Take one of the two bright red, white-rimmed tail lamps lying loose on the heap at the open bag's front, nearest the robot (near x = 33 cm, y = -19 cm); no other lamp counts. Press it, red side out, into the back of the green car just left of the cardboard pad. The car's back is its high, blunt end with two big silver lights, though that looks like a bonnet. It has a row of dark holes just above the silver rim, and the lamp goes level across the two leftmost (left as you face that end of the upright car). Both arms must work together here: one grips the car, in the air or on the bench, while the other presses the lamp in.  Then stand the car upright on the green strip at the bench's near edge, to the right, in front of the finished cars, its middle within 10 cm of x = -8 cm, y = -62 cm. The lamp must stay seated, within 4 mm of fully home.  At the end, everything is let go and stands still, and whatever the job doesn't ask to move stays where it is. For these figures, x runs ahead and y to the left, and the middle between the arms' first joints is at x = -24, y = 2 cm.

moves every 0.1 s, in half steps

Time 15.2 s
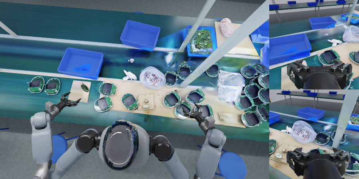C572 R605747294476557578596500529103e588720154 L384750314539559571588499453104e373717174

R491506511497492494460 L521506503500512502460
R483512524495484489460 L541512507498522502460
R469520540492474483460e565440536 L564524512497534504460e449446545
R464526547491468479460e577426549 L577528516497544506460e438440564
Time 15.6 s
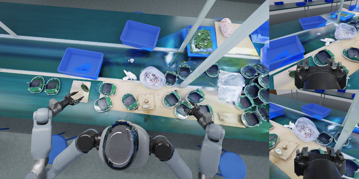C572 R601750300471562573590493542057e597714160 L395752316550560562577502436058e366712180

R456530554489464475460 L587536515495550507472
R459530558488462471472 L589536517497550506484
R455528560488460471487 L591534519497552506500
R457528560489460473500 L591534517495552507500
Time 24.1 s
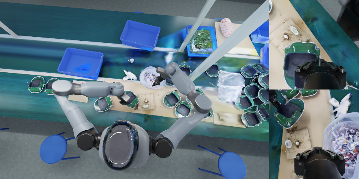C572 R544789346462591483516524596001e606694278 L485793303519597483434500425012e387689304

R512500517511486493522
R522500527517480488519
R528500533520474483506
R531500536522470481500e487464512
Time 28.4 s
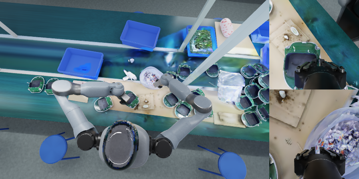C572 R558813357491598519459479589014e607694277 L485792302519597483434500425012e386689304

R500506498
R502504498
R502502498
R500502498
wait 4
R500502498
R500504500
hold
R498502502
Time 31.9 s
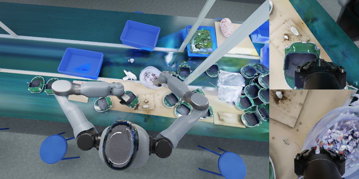C572 R557814360492599514459484590014e603695282 L485792302519597483434500425012e386689304

R498500514496500497500
R497502510496500497500
R499502506
R499502506
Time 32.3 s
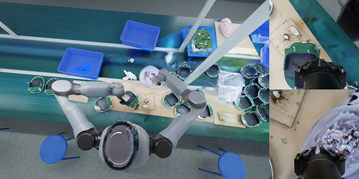C572 R557813362494599512458487590014e600695284 L485792302519597483434500425012e386689304

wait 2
R498504498
R498504496
R499504496
R500502498
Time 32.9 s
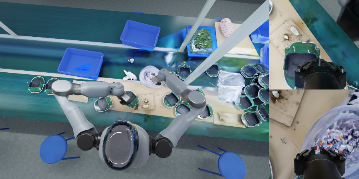C572 R557814362494599512458487590014e600695285 L485792302519597483434500425012e386689304

R500502498
hold
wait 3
R500500498498500500486
R501502496498500500486
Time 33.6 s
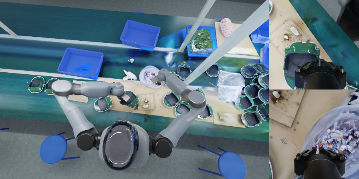C572 R557814362494599511459487590010e600695285 L485792302519597483434500425012e386689304

R502502498500500500491
R502500498500500500491
R502500498500500500491
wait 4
R502492500
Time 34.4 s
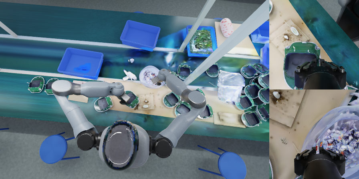C572 R557814361494599511459487590010e600695285 L485792302519597483434500425012e386689304

R500486502
R496484517500500498491
R489488528
R486494532502502498491
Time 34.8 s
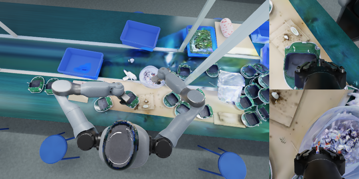C572 R556812364495599511458488590010e598694286 L485792302519597483434500425012e386689304

R491500525
R496508513
R497510506
R496506502
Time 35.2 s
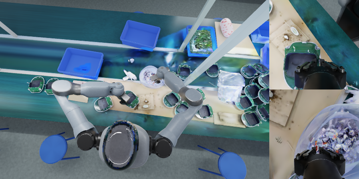C572 R556813367496599511459488591010e596695288 L485792302519597483434500425012e386689304

R496502502
R496498502
R496498502
R496498502
R496498502
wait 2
R498500502500500500514
R498500502500500500513
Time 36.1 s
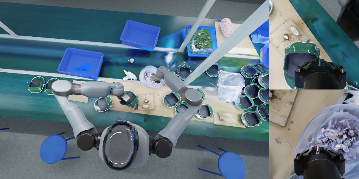C572 R555813367496599511459488590015e596695289 L485792302519597483434500425012e386689304

R500500500500500500511
hold
hold
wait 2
R500506500500508502500
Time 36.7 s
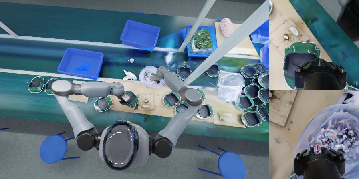C572 R555813367496599511460488591022e596696289 L485792302519597483434500425012e386689304

R500510502500516502500
R500508502498512502500
hold
hold
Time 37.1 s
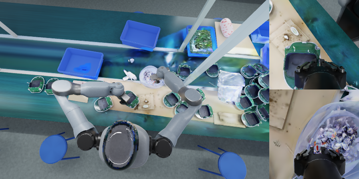C572 R555814367495599511466488593022e596697289 L485792302519597483434500425012e386689304

hold
R500504500502500500478
R500504500500500500478
R502502498500500498486
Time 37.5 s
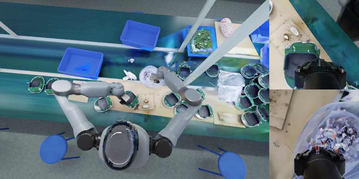C572 R555814367495599511466488593010e596697289 L485792302519597483434500425012e386689304

R502502500500500498491
R502502498500500500491
R502502500500500500491
R502500500
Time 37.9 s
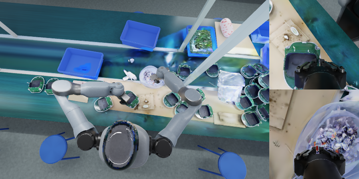C572 R555814367495599511466488593010e596696288 L485792302519597483434500425012e386689304

hold
R499476492496504502491 L502498502500496500490
R496452484493508505491 L506496503500492500490
R489414479489516511491 L508494503500490500490
R483390474488522514491 L508494501500490500490e508478503
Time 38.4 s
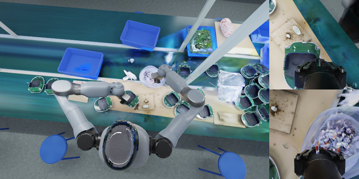C572 R554804362491600504475494597010e598693286 L486792303520597484438500421012e387689304

R475398465478534521491 L510492501500490500490e510472503
R464418454469544528491 L507492505502490502490
R466450454467548528491 L509490505502486500490
R466468456467550528491 L512488502500484500490
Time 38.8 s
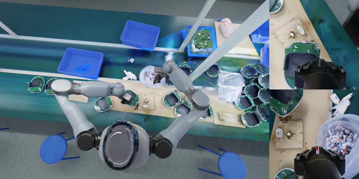C572 R547790352472595488505514599010e603691282 L488790304521597487446500416012e388685304

R464484452466548531491 L514488502500482500490e517462504
R466486452466548531491 L517486504500480500490e533426504
R468486452465550529491e524508471 L511484511502480502490
R466486452465548529491e528504466 L511486511502478502490
